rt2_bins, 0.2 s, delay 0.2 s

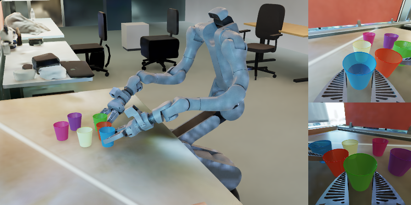R 554 59 50, 72 51 -47, 57 -82 0, 72. L 553 257 56, 78 -39 -48, -45 -89 0, 75. Base. Camera 827 1818 813, -29 -89 -34, -95 31 0

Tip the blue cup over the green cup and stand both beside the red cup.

0 128 128 125 128 128 128 125 128 128 125 128 128 128 119 128 128 128
